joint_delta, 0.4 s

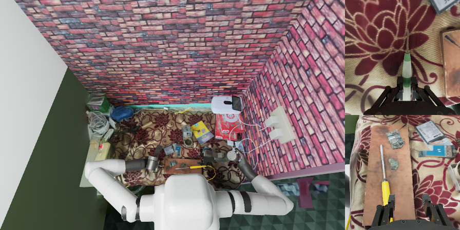R joints -13 64 -20 -111 21 6 50, 263 -152 97, 10 77 -63, 99 -13 0, 43. L joints -72 52 118 -121 -126 19 57, 252 165 26, 10 -3 -99, -30 -95 -1, 12. Camera 46 36 1285, 45 -1 -89, -6 -100 -2

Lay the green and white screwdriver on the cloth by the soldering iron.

R500500500500500500500501 L497517474480485517521488
